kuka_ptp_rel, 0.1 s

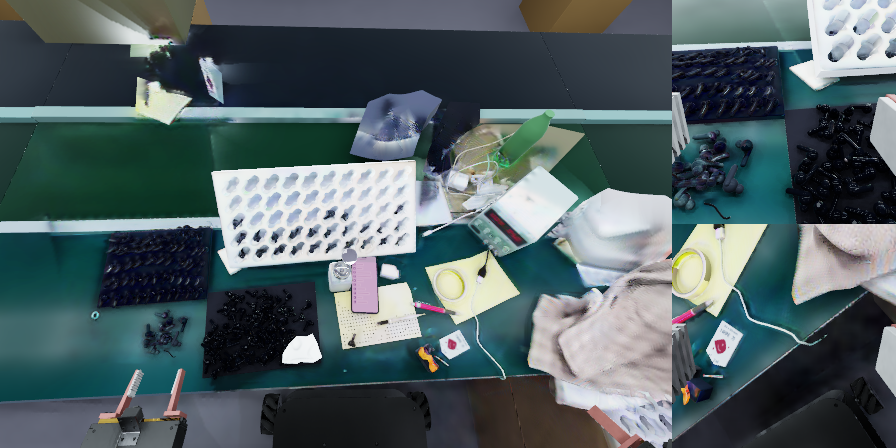R joints 110 -85 -58 -142 17 130 21, 361 -401 226, 58 1 -82, -52 -77 -37, 70. L joints -50 -88 105 -141 28 35 -20, 438 413 178, 93 2 -37, 1 -100 -3, 70. Torso joints 573. Base. Head 0 41. Camera 511 106 784, 38 -4 -93, 0 -100 5

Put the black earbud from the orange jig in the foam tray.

SET_base({forward 4.3, left 1.9, turn_left 0.00})
